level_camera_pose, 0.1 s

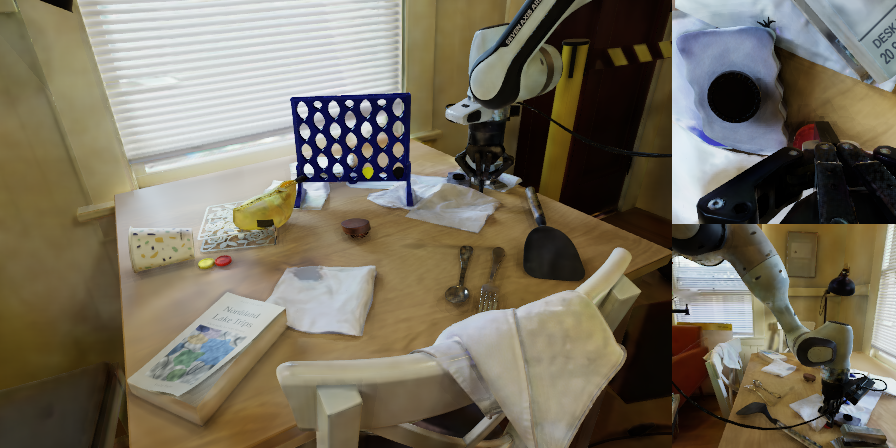R 308 433 920, 1 100 1, 92 -1 -40, 0. Camera 451, -3 48 88, 100 7 0
R577608480501600501592499460000

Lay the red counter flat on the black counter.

R577608480501600500592499460000
